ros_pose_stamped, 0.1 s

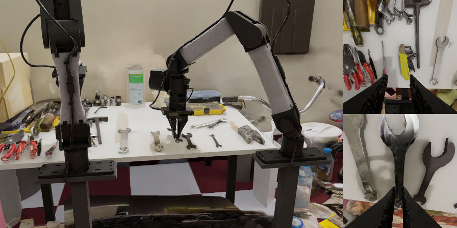R 192 8 32, -9 6 -99, 5 -100 -6, 14. L 262 346 166, 20 0 -98, -1 -100 0, 39. Camera -845 166 456, 94 -13 -32, -14 -99 0
right_pose: {position: {x: 0.1919, y: 0.0076, z: 0.0322}, orientation: {x: -0.998, y: -0.029, z: 0.043, w: 0.031}}
right_gripper: {position: 0.0136}
left_pose: {position: {x: 0.2616, y: 0.3459, z: 0.1661}, orientation: {x: 0.995, y: -0.005, z: 0.100, w: 0.000}}
left_gripper: {position: 0.0394}

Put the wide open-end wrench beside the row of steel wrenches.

right_pose: {position: {x: 0.1916, y: 0.0166, z: 0.0153}, orientation: {x: -0.998, y: -0.023, z: 0.053, w: 0.021}}
right_gripper: {position: 0.0003}
left_pose: {position: {x: 0.2616, y: 0.3460, z: 0.1662}, orientation: {x: 0.995, y: -0.005, z: 0.101, w: 0.000}}
left_gripper: {position: 0.0403}
